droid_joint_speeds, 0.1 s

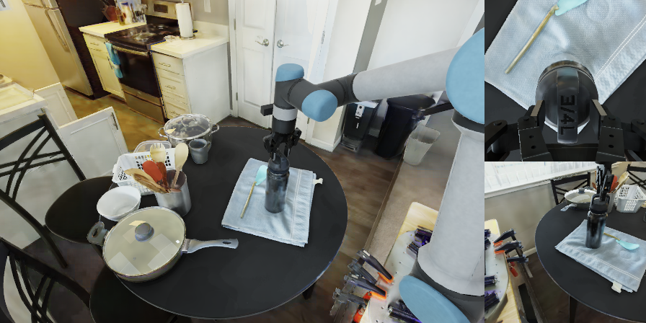R joints -200 -76 106 -121 -90 7, 561 -60 282, 2 -1 -100, -46 -89 0, 44. Camera 200 549 826, 51 -58 -64, -76 -65 -1

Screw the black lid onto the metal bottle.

[0.00, -0.13, -0.17, 0.29, 0.00, 0.00, 0.32]
